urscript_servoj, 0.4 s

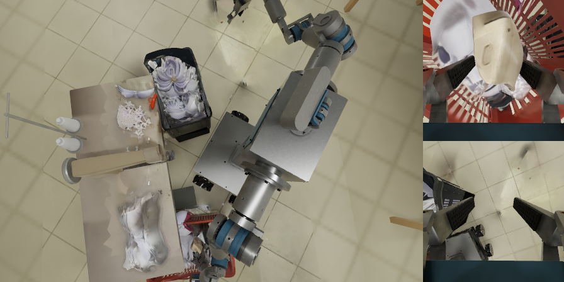R joints 125 -58 -69 -54 16 84 -12, 495 -681 106, 25 -8 -96, -37 -93 -2, 79. L joints -70 -64 68 -18 -104 37 122, -14 697 -208, 26 -5 -97, -18 -98 0, 77. Torso joints 142. Base. Camera 136 251 1394, 8 -14 -99, -87 -49 0
servoj([2.1745, -1.0079, -1.1987, -0.9474, 0.2803, 1.4670, -0.2174]) # right
rq_move(39) # right
servoj([-1.2148, -1.1162, 1.1833, -0.3167, -1.8065, 0.6528, 2.1296]) # left
rq_move(46) # left
set_torso([0.142])
set_base([0.000, 0.000, 0.0000])

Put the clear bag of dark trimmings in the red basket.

servoj([2.1938, -0.9908, -1.1986, -0.9636, 0.2728, 1.5143, -0.2104]) # right
rq_move(35) # right
servoj([-1.2189, -1.1024, 1.1873, -0.3022, -1.8171, 0.6639, 2.1350]) # left
rq_move(150) # left
set_torso([0.120])
